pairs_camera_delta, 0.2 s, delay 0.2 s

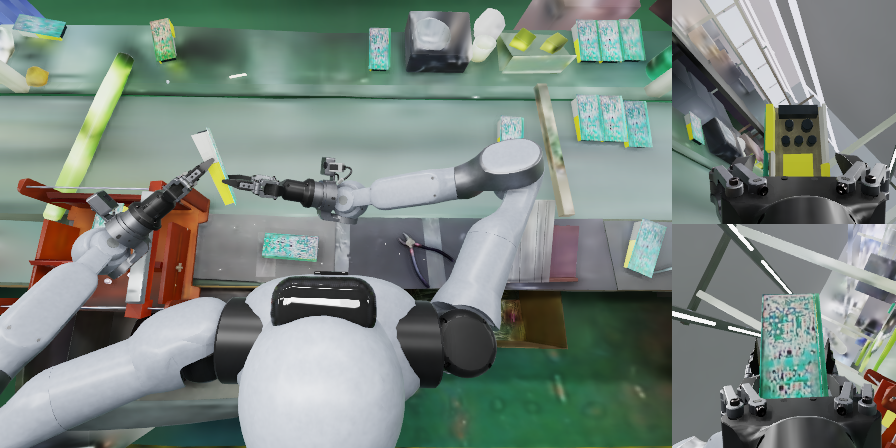R -236 -96 679, -94 -13 -33, -29 -26 92, 74. L -258 -136 662, 75 -66 6, 29 25 -93, 89. Camera 934, 0 -25 -97

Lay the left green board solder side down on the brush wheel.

R: grip=-14 | L: position x=+7 y=-5 z=+1 rotation rx=-0.2 ry=+0.0 rz=+0.1 grip=-29
